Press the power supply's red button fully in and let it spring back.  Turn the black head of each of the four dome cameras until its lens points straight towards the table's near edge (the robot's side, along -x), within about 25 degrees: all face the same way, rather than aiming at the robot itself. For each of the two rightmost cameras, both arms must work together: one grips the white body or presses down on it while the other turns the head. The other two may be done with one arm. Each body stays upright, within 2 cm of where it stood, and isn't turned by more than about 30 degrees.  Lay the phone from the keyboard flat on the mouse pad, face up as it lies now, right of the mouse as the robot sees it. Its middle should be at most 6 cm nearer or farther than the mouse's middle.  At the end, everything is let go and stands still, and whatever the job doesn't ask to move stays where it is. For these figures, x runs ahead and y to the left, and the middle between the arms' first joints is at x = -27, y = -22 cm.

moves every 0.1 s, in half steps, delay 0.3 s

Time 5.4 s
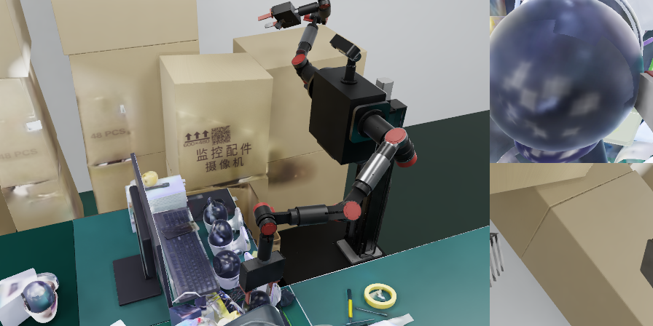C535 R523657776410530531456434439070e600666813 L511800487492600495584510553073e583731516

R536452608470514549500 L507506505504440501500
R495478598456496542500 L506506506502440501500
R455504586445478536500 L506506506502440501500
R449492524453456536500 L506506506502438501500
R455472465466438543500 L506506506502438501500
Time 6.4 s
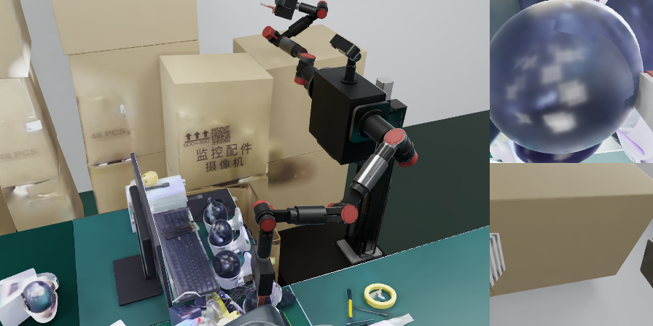C535 R526634807405469506531405504070e545696823 L511800488493599490479508597073e582736520

R641474529486462559500 L504452501
R635488539488458551500 L493440519499534497500
R623500543493452544500 L481434536496566499500
R594504546499438538500 L478456551496582499500
R569504550505428534500 L475478559494594498500
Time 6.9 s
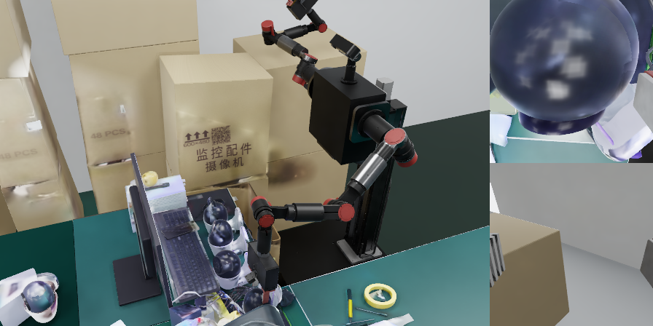C535 R558623810439423480568437538070e535691817 L513796490496600491467507594072e580736522

R537500539511420534500 L473486563492596497500
R512496526516416538500 L473486563492596497500
R483498517516418538500 L473490563492596499500
R464502513516420533500 L472494560490596499500e492506510
R447506507515422531500 L472500562488596498500e488506515
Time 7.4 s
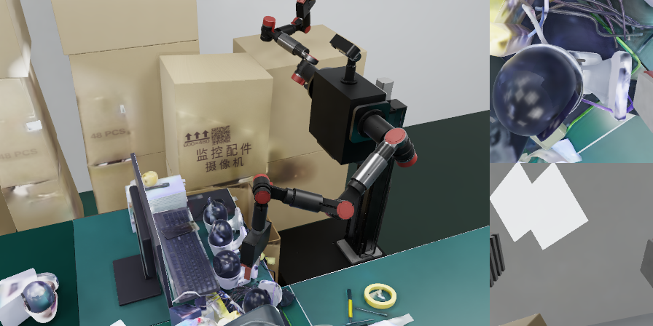C535 R577623821486411457551456574070e531686813 L506786503490599491542512590072e579734522

R435510503511424529500 L473506565485596499500
R422514493508420531500 L474510561485592499500
R413518488507416534500 L476510557486588497500
R406528484501416534500 L478506551485578499500
R402536482498418531500 L480506546487566500500
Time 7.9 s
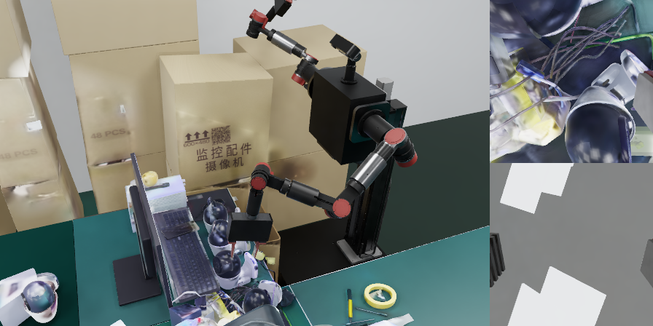C535 R565625824553424462496453588070e513672784 L498785522483598491598517507072e577734524

R406544479493426527500 L485506537490554499500
R413548477488434523500 L487504529492544499500
R433540480490450516500 L490504522494534500500e496510511
R450528485492464510500 L494502517496526501500e496512511
R475514491496484505500 L497502509498512499500
